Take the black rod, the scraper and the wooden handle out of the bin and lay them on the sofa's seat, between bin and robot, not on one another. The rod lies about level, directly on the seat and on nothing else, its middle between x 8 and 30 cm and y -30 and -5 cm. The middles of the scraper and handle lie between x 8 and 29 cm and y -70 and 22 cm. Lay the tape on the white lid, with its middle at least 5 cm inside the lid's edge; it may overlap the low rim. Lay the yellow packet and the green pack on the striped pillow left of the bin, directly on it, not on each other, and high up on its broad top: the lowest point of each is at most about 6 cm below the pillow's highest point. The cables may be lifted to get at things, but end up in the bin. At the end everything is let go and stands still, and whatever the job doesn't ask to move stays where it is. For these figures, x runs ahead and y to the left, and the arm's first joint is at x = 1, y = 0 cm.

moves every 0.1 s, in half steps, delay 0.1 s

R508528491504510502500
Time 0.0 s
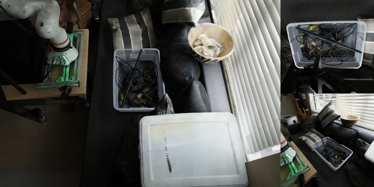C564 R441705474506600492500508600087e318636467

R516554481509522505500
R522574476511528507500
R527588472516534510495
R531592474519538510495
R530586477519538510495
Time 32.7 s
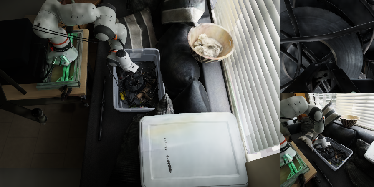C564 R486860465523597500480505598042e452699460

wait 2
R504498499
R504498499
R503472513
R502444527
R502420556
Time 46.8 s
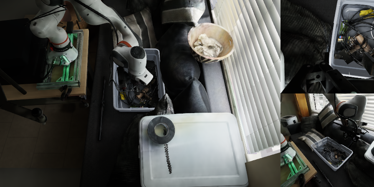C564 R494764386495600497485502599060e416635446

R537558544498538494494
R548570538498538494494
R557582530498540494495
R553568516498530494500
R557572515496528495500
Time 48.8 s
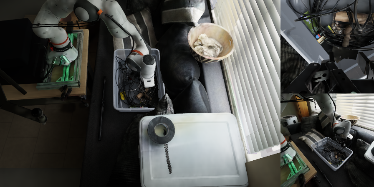C564 R510812413497600500559502581045e442663453

R557594512499516493500
R552600509499510493500
R549606508499506493500
R548596507500506494500
R544592505500506494500
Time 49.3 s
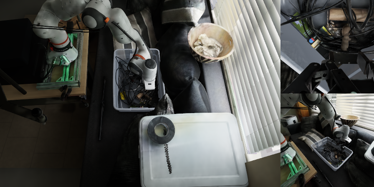C564 R513826416497600499564503576044e447675453

R542582504502506493500
R541574502502506493500
R538566502502506493500
R538558502502506493500
R537552503504506492500
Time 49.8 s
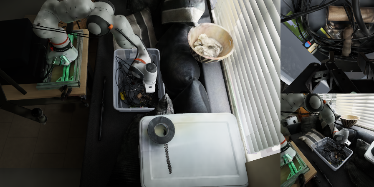C564 R514837416496600498564504576044e450685453

R537546503504506492500
R534544503504506492500
R534542503504506492500
R532542504502506493500
R531540505502506493500
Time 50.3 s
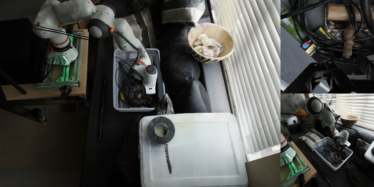C564 R514841416497600498565503576044e450689452

R531534505502506493500
R531528505502504493500
R531524505502504493500
R531522505502506493500
R528520502502504493500
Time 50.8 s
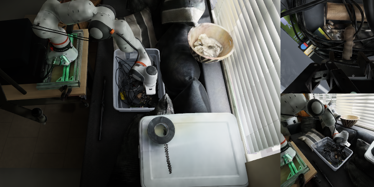C564 R515843416497600498565503576044e450691452

R524514501502504493500
R517506499
R510500497
R504494499
R501494502
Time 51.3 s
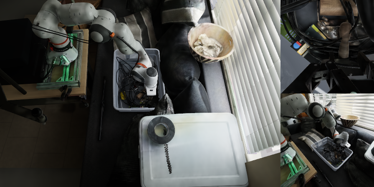C564 R518847416500600500567500575044e450695451

R497494503
R495496504
R495496504
R496496501
R496496501
R496496501
R496496501
R496496501
R495516507498498501500
R497536513498496501500
R497538513
R498550510
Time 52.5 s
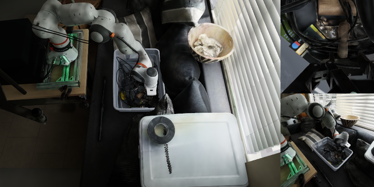C564 R518847417500600500567500575044e450696451

R504554502
R509554498
R512546495
R513542494
R513538494
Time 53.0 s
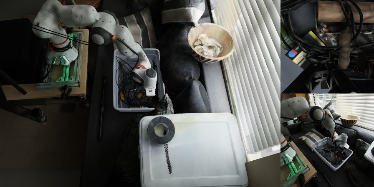C564 R517853419499600500566501575044e451701451

R513536494
R513536494
R512536493
R512538493
R510532494
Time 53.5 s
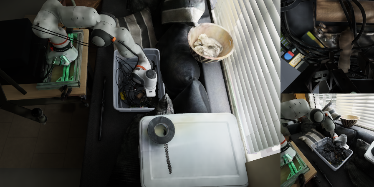C564 R517857419499600500565501576044e450704451

R509526492
R509522492
R509518492
R508516491
R506514492
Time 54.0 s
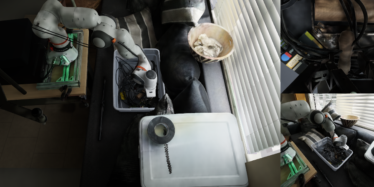C564 R518859419500600500565500576044e450707451

R502512493
R502508496
hold
hold
R497496500
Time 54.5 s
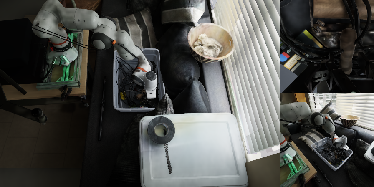C564 R519861418501600499566500575044e450710451

R497494500
R497496500
R497496500
R497496500
R497496500
R497496500
R497496500
R497494500501500502460
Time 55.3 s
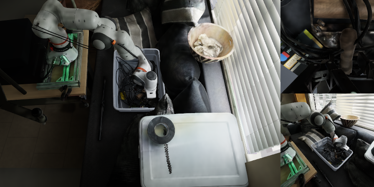C564 R519861418500600499565501576044e450710451

R497494500501500502460
R499494498501500502460
R500496500500500500473
R500498500500500500479
R501498502500500500479
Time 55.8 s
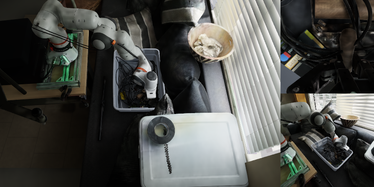C564 R518861418499600499566501575021e450709450

R501498502500500500479
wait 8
R488474510
R477448519
R466422528
R457402533
R449374530
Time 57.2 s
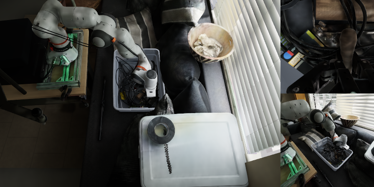C564 R517856419499600499566501575021e450703451

R441352526
R436336517
R434328511
R421334493
R408346475
